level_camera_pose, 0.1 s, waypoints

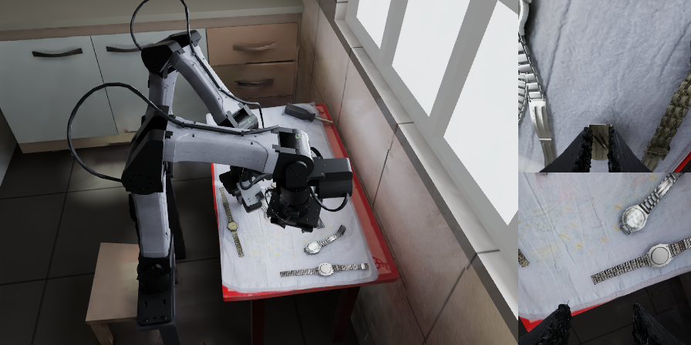R 80 723 581, 7 97 24, 96 0 -28, 41. L -40 863 781, 0 100 0, -88 0 -48, 13. Camera 884, 0 70 72, 100 -1 0
R520681395507597524596500472041 L490716445500600500412500452013

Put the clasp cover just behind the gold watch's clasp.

R520681395507597524596500472042 L490718445499600500412500452000
